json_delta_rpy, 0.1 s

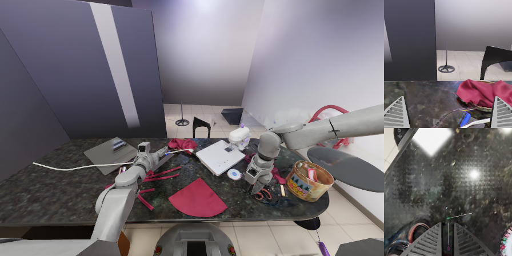R 254 -289 18, 0 0 -100, 80 60 -1, 14. L 457 243 137, 95 -1 -30, -1 -100 1, 119. Base. Camera -115 25 614, 86 0 -50, 0 -100 0

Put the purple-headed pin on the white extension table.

{"right": {"position": {"x": 2.4, "y": -3.5, "z": -0.9}, "grip": 0.12}}
